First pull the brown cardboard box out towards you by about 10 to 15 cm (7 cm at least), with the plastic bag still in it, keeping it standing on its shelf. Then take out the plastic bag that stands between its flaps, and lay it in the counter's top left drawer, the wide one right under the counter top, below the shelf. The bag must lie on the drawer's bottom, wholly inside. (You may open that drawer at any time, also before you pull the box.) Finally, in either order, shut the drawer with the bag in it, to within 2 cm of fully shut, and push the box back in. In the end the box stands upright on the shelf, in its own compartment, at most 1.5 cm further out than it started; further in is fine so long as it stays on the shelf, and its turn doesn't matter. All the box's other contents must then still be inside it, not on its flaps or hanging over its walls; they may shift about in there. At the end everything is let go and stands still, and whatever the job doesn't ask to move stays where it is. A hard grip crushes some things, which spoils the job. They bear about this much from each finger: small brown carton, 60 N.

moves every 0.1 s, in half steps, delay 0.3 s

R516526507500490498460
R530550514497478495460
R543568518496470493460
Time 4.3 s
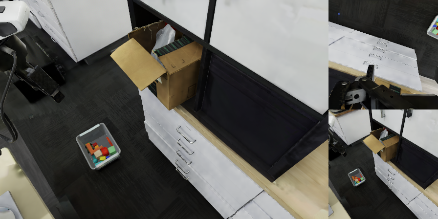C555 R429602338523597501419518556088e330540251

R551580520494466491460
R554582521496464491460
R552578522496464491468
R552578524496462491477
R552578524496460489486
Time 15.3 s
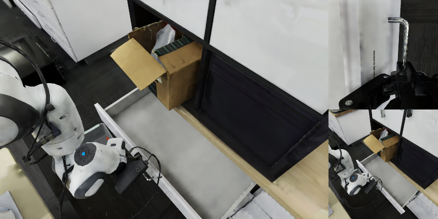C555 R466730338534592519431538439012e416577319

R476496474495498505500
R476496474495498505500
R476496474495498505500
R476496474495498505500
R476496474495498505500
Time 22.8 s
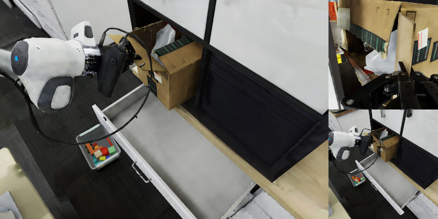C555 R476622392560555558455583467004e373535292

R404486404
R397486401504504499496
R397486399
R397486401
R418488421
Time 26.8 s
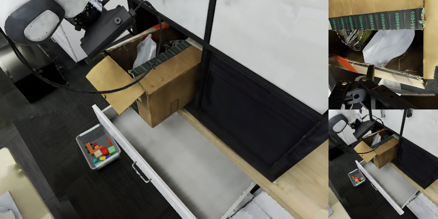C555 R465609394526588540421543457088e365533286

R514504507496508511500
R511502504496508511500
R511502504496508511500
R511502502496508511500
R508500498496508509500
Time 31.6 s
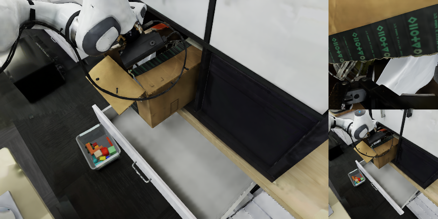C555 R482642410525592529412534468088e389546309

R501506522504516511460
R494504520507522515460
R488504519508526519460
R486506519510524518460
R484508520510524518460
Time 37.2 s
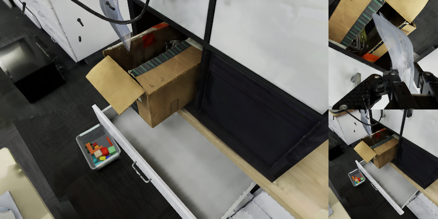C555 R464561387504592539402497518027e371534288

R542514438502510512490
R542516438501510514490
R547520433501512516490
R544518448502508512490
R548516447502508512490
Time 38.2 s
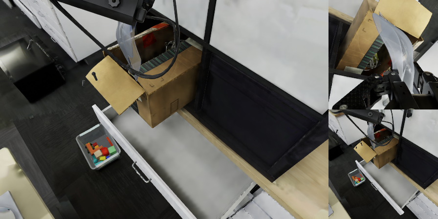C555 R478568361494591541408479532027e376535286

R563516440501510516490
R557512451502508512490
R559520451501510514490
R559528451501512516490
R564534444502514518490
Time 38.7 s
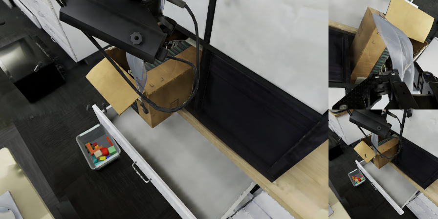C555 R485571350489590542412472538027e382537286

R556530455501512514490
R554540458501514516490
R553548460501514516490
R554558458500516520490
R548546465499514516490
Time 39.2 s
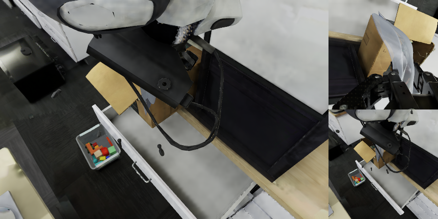C555 R493578340484588545418463544027e390540286

R545554472500516518490
R542562477500518520490
R540574477501520522490
R535560482500516518490
R532568487500518520490
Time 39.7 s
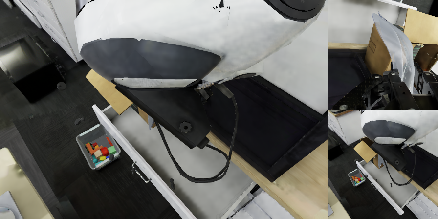C555 R500590332478585547427453550027e398544286

R527572492500518520490
R525582495501520522490
R522568495502518518490
R522574497502518518490
R522580499502520518490
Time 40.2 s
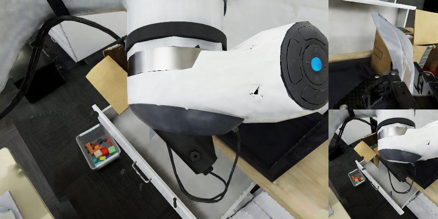C555 R504602330473582550436446555027e404548286

R523590501502522518490
R523576501501520514490
R523580501501520516490
R523582501500522518490
R523590501500524518490
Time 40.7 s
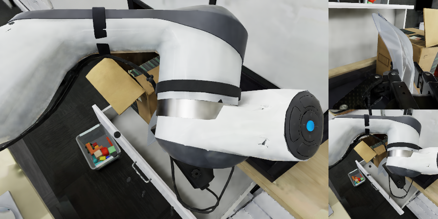C555 R505616329467578553447439558027e409553287

R523576501501520516490
R521578502501520516490
R523582503501520516490
R523590503502522518490
R521576504501520516490
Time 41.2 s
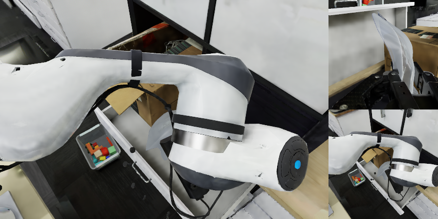C555 R507631329464575556458433562026e415558288

R521580504501520516490
R523584503500522518490
R526590505500522520490
R524576505501520516490
R526580507502520518490
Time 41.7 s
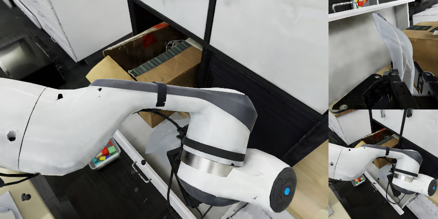C555 R508646329462571559470430564026e420564288

R527582511500522520490
R527590513501524522490
R529574510500520518490
R526578515500520520490
R523580522501524522490
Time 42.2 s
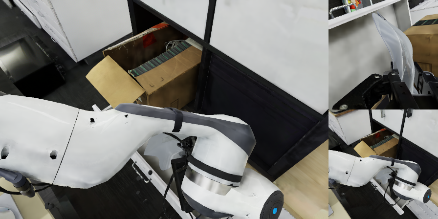C555 R508661330460566564485426566026e425571288

R522588526501526526490
R521570522502522520490
R520574524501522522490
R516574529501526526490
R515578534502528528490
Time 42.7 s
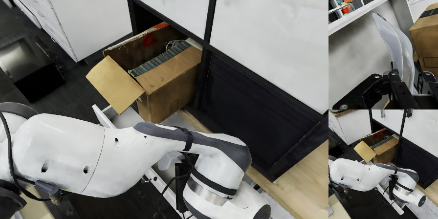C555 R508676333458560569501425566026e430580288

R512588538502530530490
R510592539503530532490
R510590539503530532490
R512590538502528530490
R514586536502526528490
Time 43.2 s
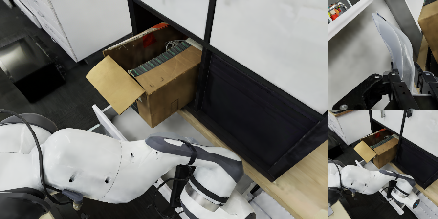C555 R506690339459552575521426564026e433590288

R518564529501520522490
R521558524501516516490
R525550521500512510490
R526538515499510506490
R524536515501510506490
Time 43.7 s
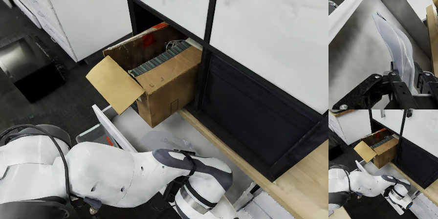C555 R504705346461545580539430559026e436601288

R523534513501508506490
R521532514501508504490
R521530512501508504490
R521526510501508504490
R522518506501508504490
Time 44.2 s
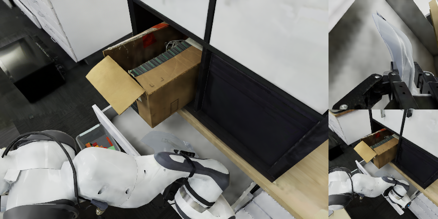C555 R504712349461545580542431559026e437608288

R521516502499508504490
R522516497497508503540
R522518495494508501540
R523520493492508500540
R521520492490506500540
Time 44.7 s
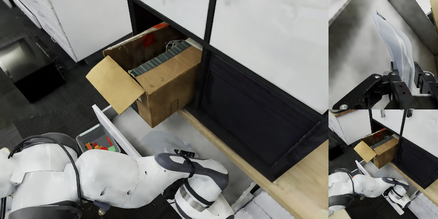C555 R505714350461544581542430558026e437610288

R516518490490506500540
R514518489488504501537
R512516489488504502529
R509514492490504502520
R507512494491504504512
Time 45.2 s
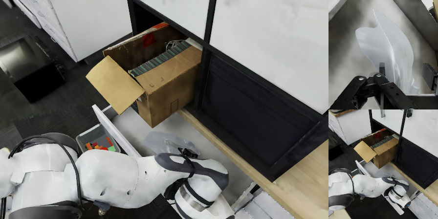C555 R507715349464547581542431559063e437610288

R505510495493502504500
R505510495493502504500
R505510493493502504500
R505508495493502504500
R503506497
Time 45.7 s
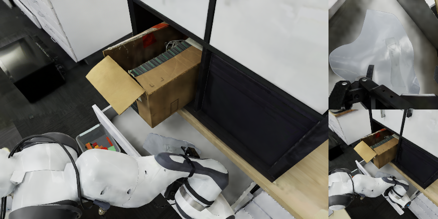C555 R507716349464548580542432560088e437610289

R504504499
hold
hold
hold
hold
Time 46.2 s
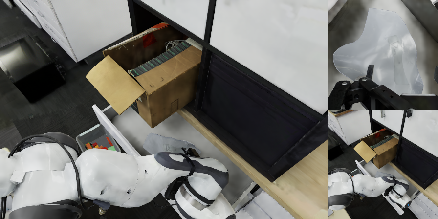C555 R508717348464550579543434562088e437610289

hold
hold
hold
hold
hold
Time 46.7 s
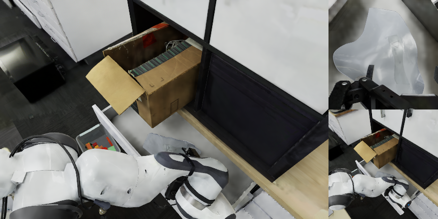C555 R508718348464550579543434562088e437611289

hold
R507470474502500489500
R514442450504500479500
R497412439508502470460
R472388436509502465460
R432392461509506467460
R402402492513508473460
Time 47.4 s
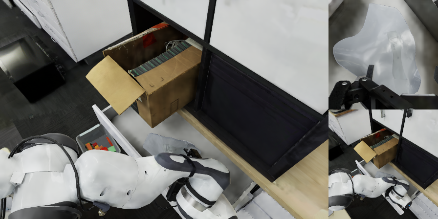C555 R511716345467552579540432561087e437608288

R379418516513510477460
R393442517509508484460
R393448515507510484460
R395446514508510482460
R389440515510512478469
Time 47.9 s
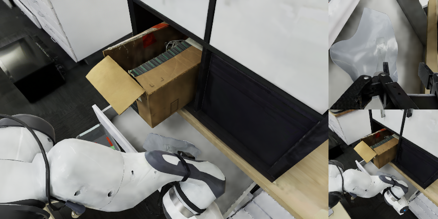C555 R506701341478552583529422556045e432586285

R408450509506510482478
R407450514504512483487
R407448522506512480500
R398446530508514478500
R414456520504512483500
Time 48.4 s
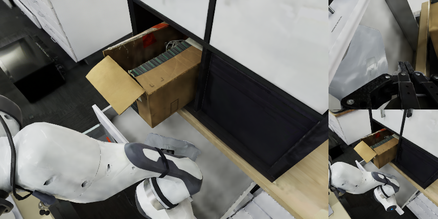C555 R492695345486549586524417551002e425571286

R416460526504512483500
R420462536506514480500
R416464547508516478500
R427472532504512483500
R428476536503512483500
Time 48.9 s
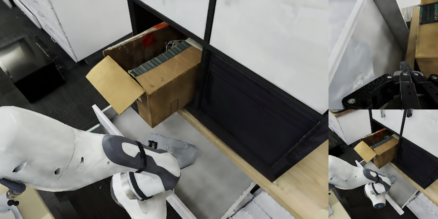C555 R481689352495545589519413545000e418561286

R431474541504514481500
R427472552506516478500
R438478534503512483500
R442480533501512484500
R453478528501512485500
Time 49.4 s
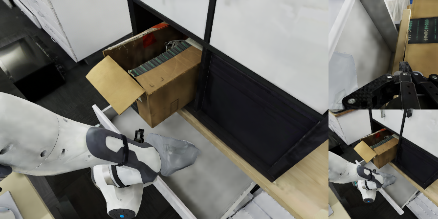C555 R471685365507538592513408537000e412556289

R455478530501512485500
R458482523499510486500
R469482519496508489500
R480484512494506491500
R487484507494506493500
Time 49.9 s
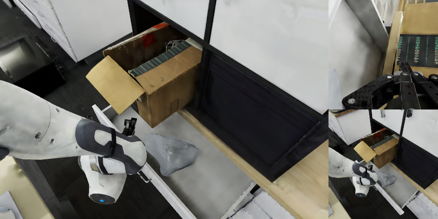C555 R464683375513533593509406532000e410554292

R491484504494506493500
R493486504495506495500
R493488504495504495500
R495490505495504495500
R497490505495504495500
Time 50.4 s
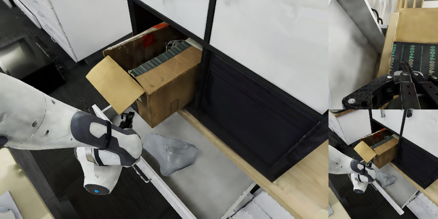C555 R462681379515533593508406532000e408553294

R496492501495506495500
R495494495495506495500
R494496491495506497500
R494496489495504495500
R494496489495504495500
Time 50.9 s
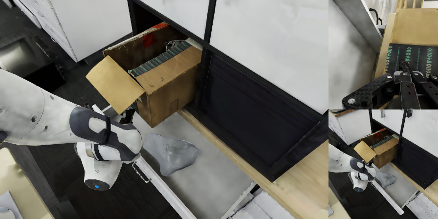C555 R463680382515533593508406532000e407553295

R494496489495504495500
R492496490495504497500
R490496490
R490498490
R494498491
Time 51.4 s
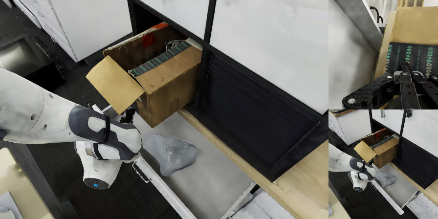C555 R463680382517534593507406533000e407552295

R498500492
hold
hold
hold
R501500504
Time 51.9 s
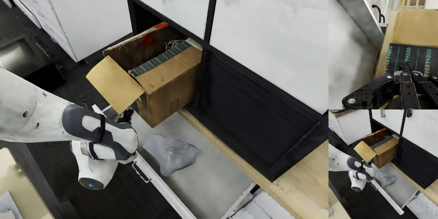C555 R462679380518535592507406534000e405551295

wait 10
R514500509
R526500517
R538500525
R543504530
R546508533
R550512534
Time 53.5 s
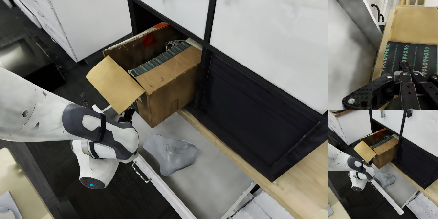C555 R464678381518534592506406533000e405551295

R566510541
R582508548e536538523
R600506556
R621506570e548554533
R636508581e553564540
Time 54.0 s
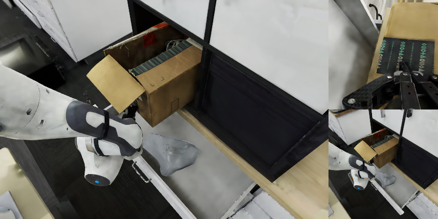C555 R465677383517533593506406533000e406552295

R636506580
R632508574e553564536
R633506576e553564536
R626508573
R609512559e544558532
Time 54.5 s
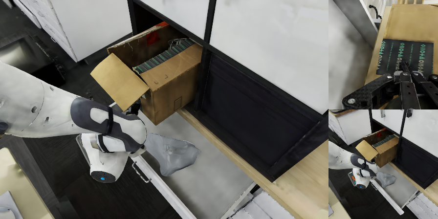C555 R469677386516533593506406533000e407553296

R617512561498506502500e546562533
R611510550498506500500e543556528
R616510553498506500500e543558530
R608510547498506500500
R585512533
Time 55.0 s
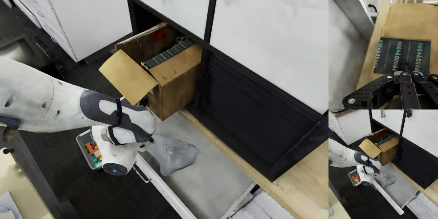C555 R477676391515533593505406533000e410556299

R565510519
R556510513497504503500e521528510
R560508514497504503500
R561508516497504503500
R554508513497504503500
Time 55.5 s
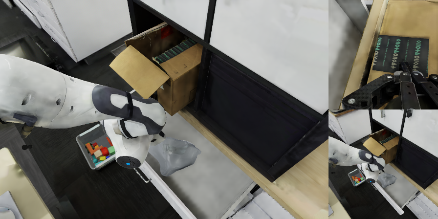C555 R485675396516532593505405532000e413560301

R546508506497504503500
R541508501496504501500
R539508500496504501500
R539508500496504501500
R538506498496504501500
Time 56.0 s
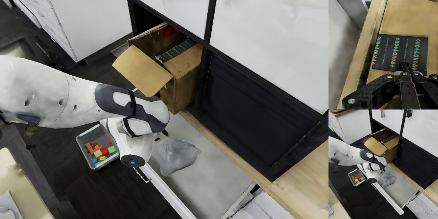C555 R488675396516533593505406532000e414561301

R538506498496504501500
R538506498496506501500
R500500500500500500500
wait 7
R509500506
R517500515
R517500515
R525500519
R530500524
R534500527
R534498525
R538498527
R540498524
R544498525
R546498525
R543500521
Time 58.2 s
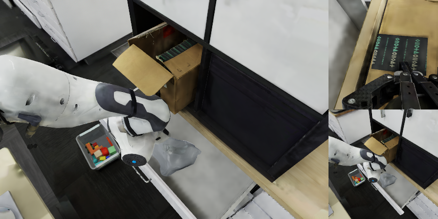C555 R488674397515533593504406532000e414561301

R541500520
R537502519
R536502515
R500500500500500500500
hold
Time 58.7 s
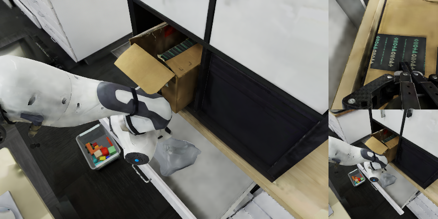C555 R490674398515532593504405532000e414562301

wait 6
R481510479498500500500
R462520457494502501500
R444528438492502502500
R446522438494504501500
R442516430494504501500
R437510425494504499500
R430512421492504500500
R440504431494504499500
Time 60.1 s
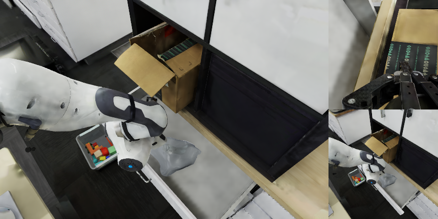C555 R484680393515536592506407535000e414561300

R438504431494504499500
R436506428494504499500
R428512423494504501500
R439508433
R438508431496502501500
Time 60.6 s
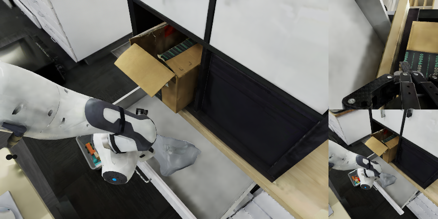C555 R474685382516540590507409540000e411557298

R438508429494504499500
R433512424494504499500
R444506436494504499500
R441506435494504499500
R441506433494504499500
